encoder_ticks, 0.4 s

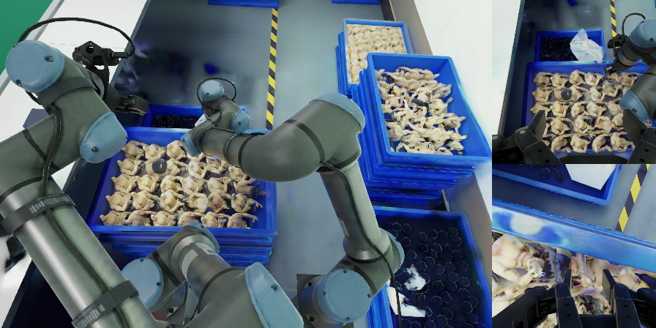R joints -46 -130 -89 -51 90 28, 575 126 586, 0 -1 -100, 27 -96 1, 38. L joints -46 -54 -111 -84 71 40, 375 312 1022, 47 -1 -88, 0 -100 1, 88. Camera -92 -14 1600, 50 2 -87, 5 -100 0
1530,570,1035,1464,3071,2365,38,1530,1429,790,1088,2854,2503,88

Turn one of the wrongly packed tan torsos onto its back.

1531,566,1036,1464,3070,2365,0,1530,1429,790,1088,2854,2503,88
